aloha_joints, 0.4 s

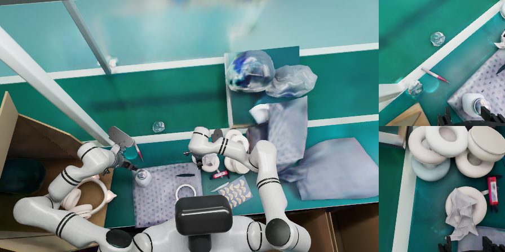R joints 73 108 -124 -68 -118 -93 328, 321 -34 81, 0 0 -100, -99 -11 0, 60. L joints -38 -58 104 110 93 93 -191, 305 251 202, 13 -11 -98, -64 -77 0, 60. Camera 59 18 1272, 33 -2 -94, -9 -100 -1
[-0.656, -1.013, 1.812, 1.924, 1.629, 1.622, -3.341, 0.94, 1.273, 1.882, -2.166, -1.184, -2.052, -1.617, 5.724, 0.94]

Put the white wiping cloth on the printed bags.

[-0.656, -1.013, 1.812, 1.924, 1.629, 1.622, -3.341, 0.94, 1.268, 1.865, -2.166, -1.153, -2.044, -1.608, 5.663, 0.94]
